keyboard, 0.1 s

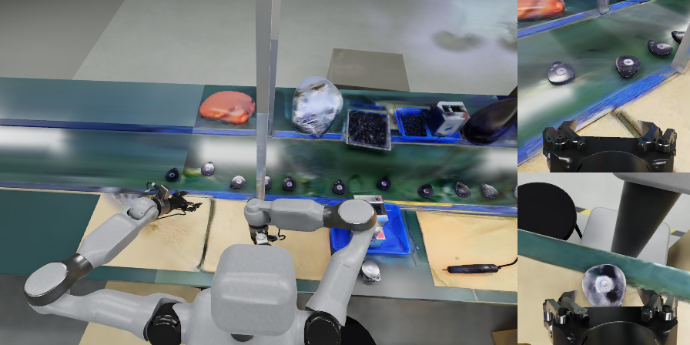R 14 1203 336, 8 90 -42, -98 -1 -22, 87. L -298 1148 636, 45 70 56, 78 -1 -62, 87. Camera 1243, 0 83 56, 100 0 0

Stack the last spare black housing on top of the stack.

R> d1 f6 s3
